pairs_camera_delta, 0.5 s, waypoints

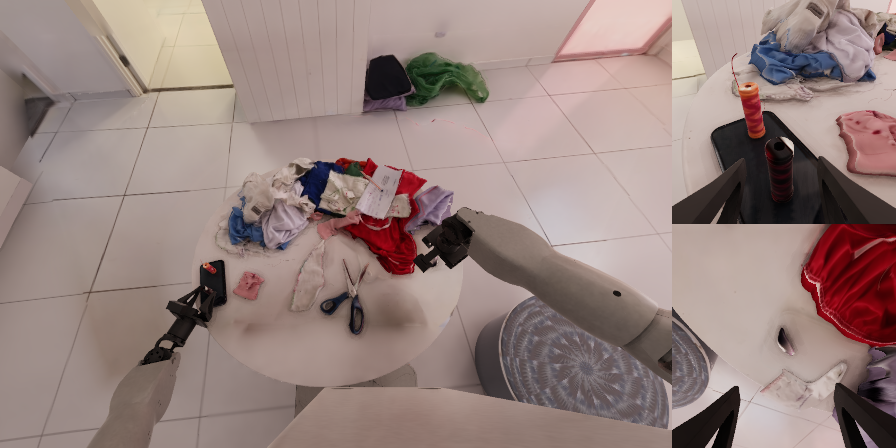R 310 90 812, 10 43 90, -58 -71 40, 65. L -412 216 858, 29 -73 61, 95 27 -13, 51. Base. Head 0 62. Camera 894, -2 -47 -88

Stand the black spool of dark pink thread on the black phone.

R: position x=+0 y=+1 z=+0 rotation rx=+0.0 ry=+0.3 rz=+0.0 grip=+1 | L: position x=+3 y=+22 z=-11 rotation rx=+0.1 ry=+0.0 rz=+0.1 grip=+1 | base forward=+0 left=+0 turn_left=+0.0
